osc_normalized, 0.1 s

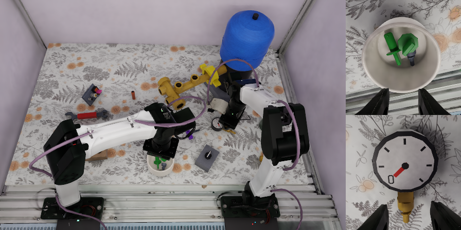R 314 -257 49, 1 0 -100, 86 -50 1, 38. L 156 7 122, -1 1 -100, -28 -96 0, 29. Camera -161 4 956, 49 -4 -87, -1 -100 4

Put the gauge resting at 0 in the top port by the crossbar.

[-0.003, -0.001, -0.019, -0.002, 0.004, 0.000, 0.17, 0.006, 0.001, -0.001, -0.004, -0.003, -0.002, 0.39]
